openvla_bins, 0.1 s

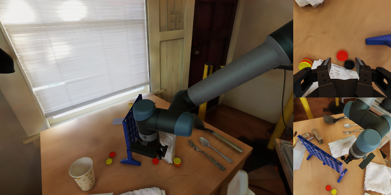R 31 259 642, 14 78 61, -91 -14 38, 48. Camera 591, -6 -89 -46

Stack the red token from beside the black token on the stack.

129 133 132 128 128 128 143
